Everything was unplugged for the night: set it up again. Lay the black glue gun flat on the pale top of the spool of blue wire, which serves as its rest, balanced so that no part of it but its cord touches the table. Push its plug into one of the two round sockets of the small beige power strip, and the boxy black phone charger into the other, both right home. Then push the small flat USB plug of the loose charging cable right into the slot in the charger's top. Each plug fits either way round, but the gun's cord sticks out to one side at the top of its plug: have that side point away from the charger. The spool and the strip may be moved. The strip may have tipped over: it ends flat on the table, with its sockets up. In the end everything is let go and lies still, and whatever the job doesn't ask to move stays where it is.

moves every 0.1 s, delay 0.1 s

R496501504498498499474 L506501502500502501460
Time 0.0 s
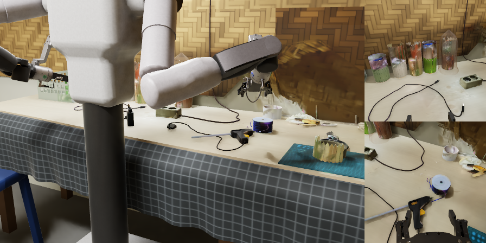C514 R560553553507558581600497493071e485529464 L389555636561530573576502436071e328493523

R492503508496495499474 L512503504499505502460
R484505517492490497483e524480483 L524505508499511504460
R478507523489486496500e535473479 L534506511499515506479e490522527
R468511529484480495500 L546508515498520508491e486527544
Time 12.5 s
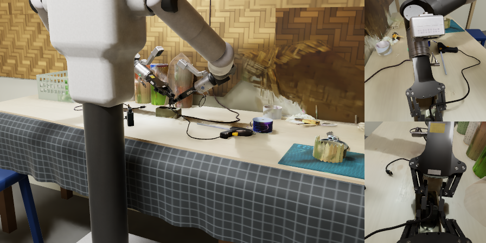C514 R487582651425554537543498590035e528519552 L488574651571554455445504417019e386515625

hold
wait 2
L500500500500500500481
L500500500500500500481
L500500500500500500491
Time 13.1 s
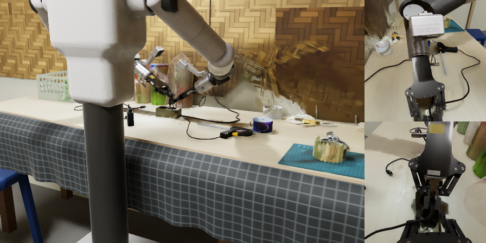C514 R488581652425554537543498590035e528519552 L488574651571554455445504417006e386515625

L500499500500500500495
L500499500500500500495
L500499500500500500495
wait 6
R500500500500500500514
R500500500500500500513
R501500500500500500511
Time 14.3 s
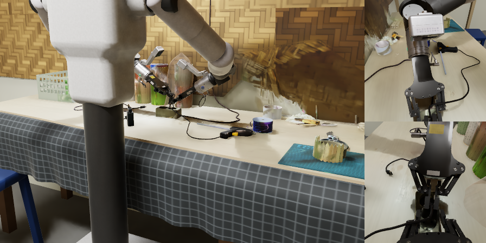C514 R487581652424554537543498590044e528519552 L488574651571554455445504417006e386515625

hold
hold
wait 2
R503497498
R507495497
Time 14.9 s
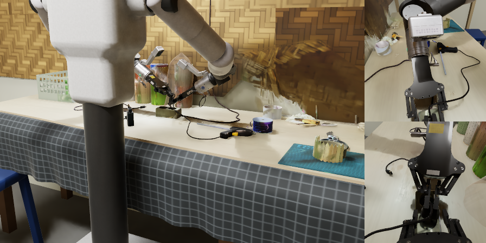C514 R488581651424554536542498591046e529519552 L488574651571554455445504417006e385515625

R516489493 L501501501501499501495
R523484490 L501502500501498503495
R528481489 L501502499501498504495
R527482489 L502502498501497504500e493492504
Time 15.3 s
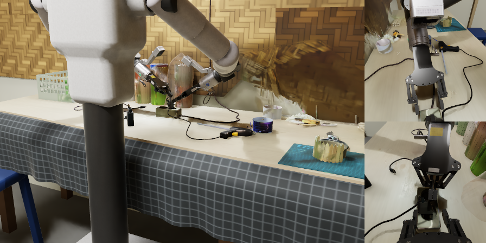C514 R495576647424554536542498591046e533517548 L488574651571556457447502415000e384514625

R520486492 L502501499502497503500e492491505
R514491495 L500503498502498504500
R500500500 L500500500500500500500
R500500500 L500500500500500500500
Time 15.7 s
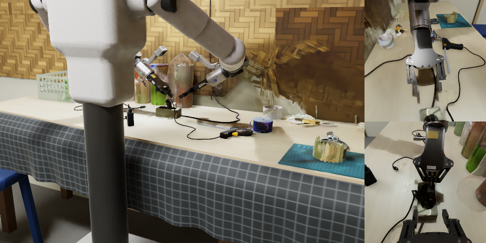C514 R500572646425554537543498590046e536516545 L489574651570559460449502414000e382512626

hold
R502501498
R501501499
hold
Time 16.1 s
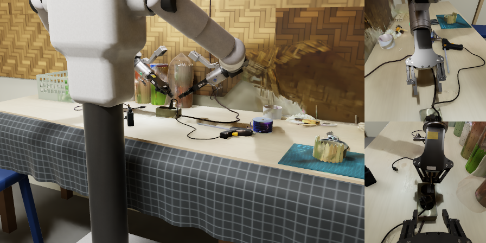C514 R500572645424554537542498591046e536516545 L489574651570559460450502414000e382512626

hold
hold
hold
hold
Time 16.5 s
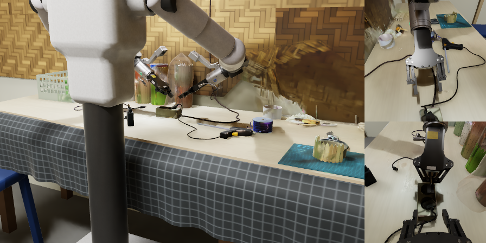C514 R500572645424554537542498591046e537516543 L489574651570559461450502413000e382512626

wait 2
R500502495500502500500 L500500500500500500519
R499503491500505501500 L500500500500500500519
R497508479500510502500 L501501500501499503516
R495512471501515502500 L501501500501497505500
R494519457501519503500 L503499499502496508500
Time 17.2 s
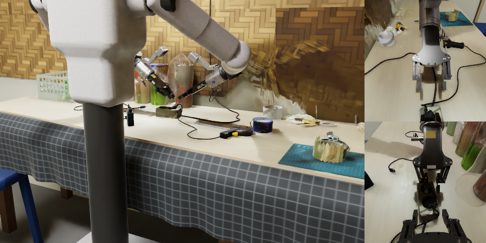C514 R499574640430552549556497583046e540518530 L489575651569562463452501412019e382511627

R492521450501522504500 L503501499503494511500
R491522450499520504500 L506499498504494512500
R490519456499516504500 L505500498504495512500
R492513470499511503500 L506499498504495512500
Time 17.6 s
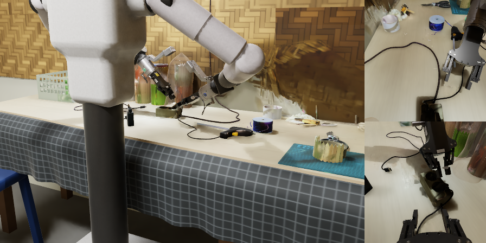C514 R497581625446548569578498563046e542518507 L490576652559576472461497408019e382509628

R494509479499507502500 L507499497504494512500
R497503491500503501500 L507499496504494511500
R498501496 L507500497503495511500
L507500497503495512500
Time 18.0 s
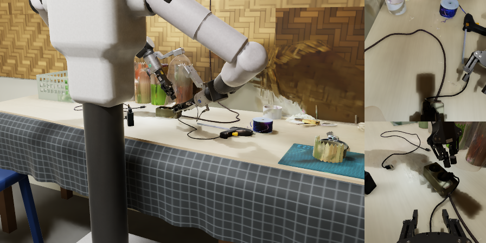C514 R496583619449548572582500558046e542517500 L491577652547586482471496404019e387506629

L507499498504494512500
L507500498504494512500
L507500497504494512500
L507500498504494512500
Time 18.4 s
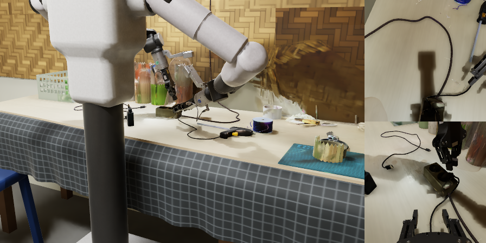C514 R496583619449548572582500558046e542517500 L492578651531594491481497402019e396503630

L506500499503494512500
L506500499503494512500
L506500498503494513500
L506500498503496510500
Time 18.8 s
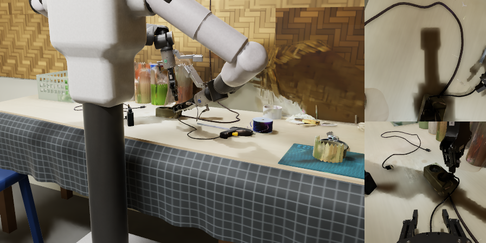C514 R496583619449548572582500558046e542517500 L493578651514599497491499400019e407500629

L505500499502497507500
L502500499501498503500
L502500498
L501500499e502496500
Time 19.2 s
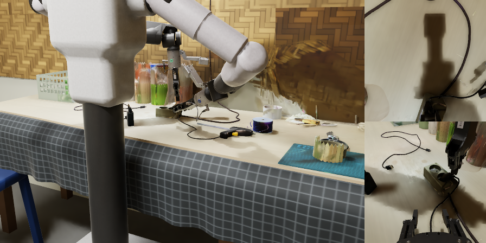C514 R496583619449548572582500558046e542517500 L495578651508600501494501400019e413498627

Le502496500
hold
hold
L501501498
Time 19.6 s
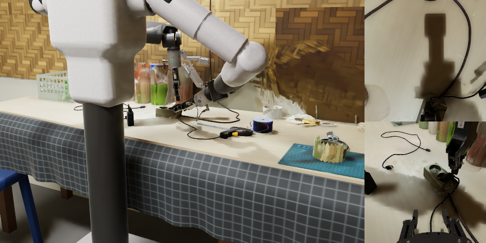C514 R496583619449548572582500558046e542517500 L495578652508600501494501400019e413497627

hold
hold
hold
hold
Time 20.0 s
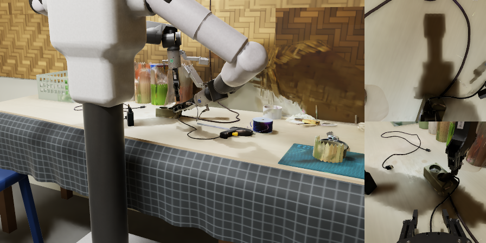C514 R496583619449548572582500558046e542517500 L495578651509600500494501400019e414497627

hold
L501503500
L501507500499500500500
L500512499
L500514498
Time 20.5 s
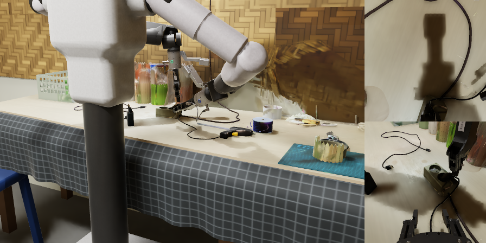C514 R496583619449548572582500558046e542517500 L495580652509600500494500400019e414498626

L500513498
L500512499499500501500
L499507500
L499503499
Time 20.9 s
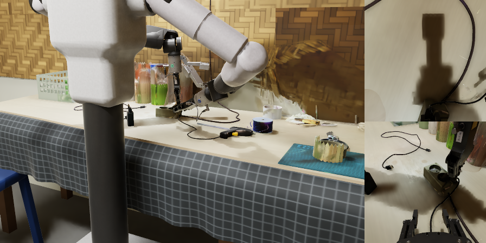C514 R496583619449548572582500558046e542517500 L495584651508600499494499400019e416500625

hold
hold
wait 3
L500501499500500500481
L500502499500500500481
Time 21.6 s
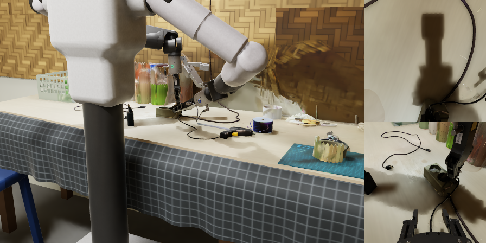C514 R496583619449548572582500558046e542517500 L495585651508600499494499400010e416500625

L500501500500500500491
L500500500500500500495
L500500500500500500495
L500500500500500500495
L500498500499501498495
L500496500499501495495
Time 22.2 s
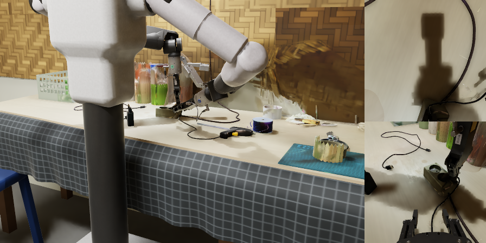C514 R496583619449547572582500558046e542517500 L495585651509600498493499400007e414500626

L499492499498503491495
L498490499497504487495
L496488500496505483495
L494487500495507480495e452506509
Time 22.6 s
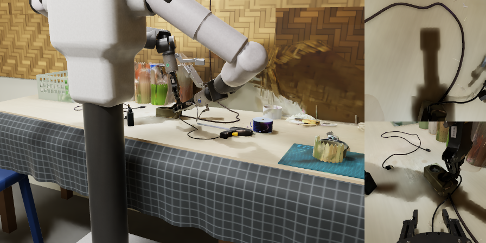C514 R496583619449547572582500558046e542517500 L496581650526596493486497401007e403502628

L493488500495507479495e452506505
L491489502495507480495
L491492501495507480495
L490493501495507479495
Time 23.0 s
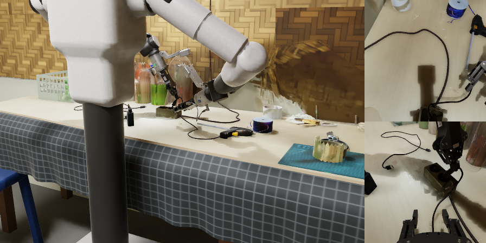C514 R496583619449547572582500558046e542517500 L494576650553583482473496404007e386506629

L490495501494506479495
L490497502494506480495
L490499503495505484495
L491500504496504487495
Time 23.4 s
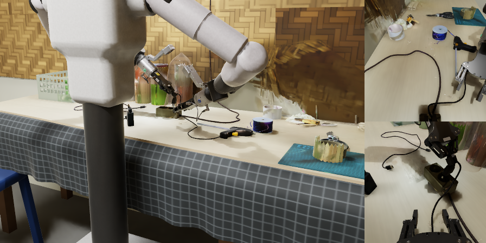C514 R496583619449547572582500558046e542517500 L492573649571563469462498407007e378510627

L494499503497503491495
L496501503498501494495
L500499501499500497495
hold
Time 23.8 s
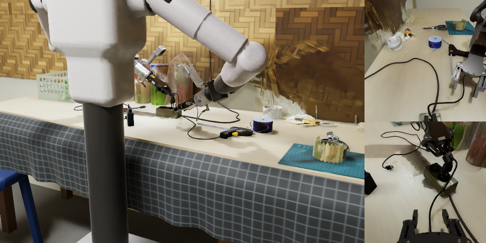C514 R496583619449547572582500558046e542517500 L490573650576555466459500409007e377513626

hold
hold
L501501500501500499495
L501503501502500498495
L500506501
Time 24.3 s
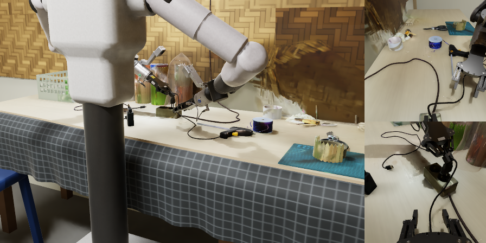C514 R496583619449547572582500558046e542517500 L490574650577554466459501409007e377513625

L499507501
L500504501
L500504501
L500505501
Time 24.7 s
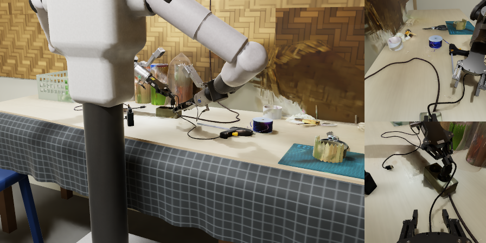C514 R496583619449547572582500558046e542517500 L490575650577554467459502409007e377514625

L500506500
L500506500
L500505501
L499505501
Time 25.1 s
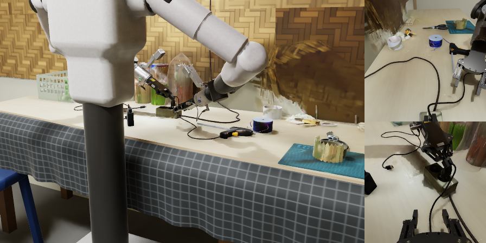C514 R496583619449547572582500558046e542517500 L490577650577554467460502409007e378514625

L499504500
L500505500
L500505500
L500506500
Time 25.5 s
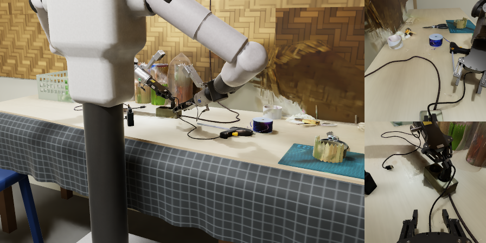C514 R496583619449547572582500558046e542517500 L490578650577554467459502409007e379515625

L499504501
L500502500
hold
hold
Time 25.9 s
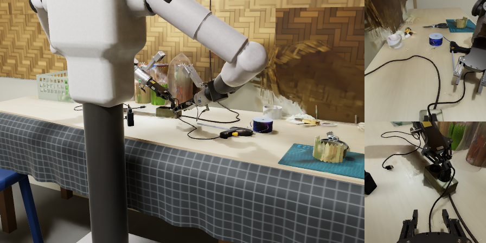C514 R496583619449547572582500558046e542517500 L490579650577554467460502409007e379515624

L500503500
L500505500
L500507501
L499508500
L498509499
L497510499
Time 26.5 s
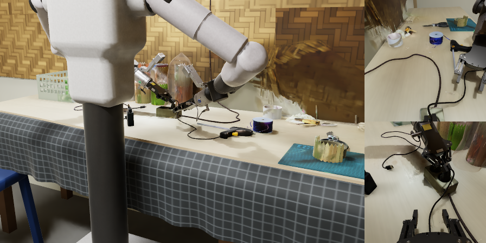C514 R496583619449547572582500558046e542517500 L490581650577554467460502409007e380516624

L498509499
L497511499
L495514499
L494514499
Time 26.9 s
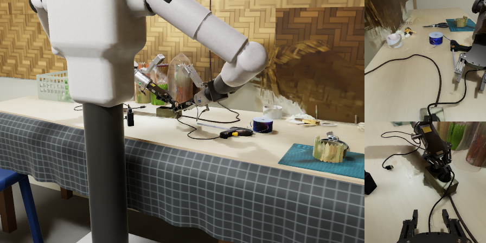C514 R496583619449547572582500558046e542517500 L491583650578553467459503409007e381516624

L495511499
L495510499500500503495
L496506500500500503495
L498503500500500503495
